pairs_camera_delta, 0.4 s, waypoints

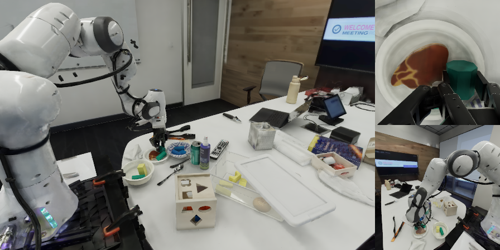R -157 134 1124, -1 90 44, 59 -35 72, 37. Camera 655, 0 -90 -45

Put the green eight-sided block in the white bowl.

position x=-10 y=-54 z=-49 rotation rx=+0.0 ry=+0.2 rz=+0.0 grip=-37
